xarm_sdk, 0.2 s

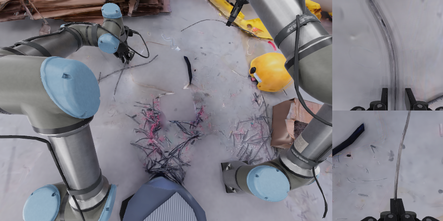R 733 -381 251, 0 0 -100, 86 -50 0, 3. L 698 176 21, 0 0 -100, -30 -95 0, 26. Camera 115 17 758, 32 -8 -94, -8 -100 6
right.set_servo_cartesian([733.1, -380.9, 250.9, -179.9, -0.2, 59.9])
right.set_gripper_position(32)
left.set_servo_cartesian([697.8, 176.3, 20.9, -180.0, 0.1, -17.7])
left.set_gripper_position(249)

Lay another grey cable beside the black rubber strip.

right.set_servo_cartesian([733.1, -380.9, 251.0, -179.9, -0.1, 59.9])
right.set_gripper_position(0)
left.set_servo_cartesian([698.6, 176.2, 18.7, -180.0, 0.1, -17.8])
left.set_gripper_position(247)
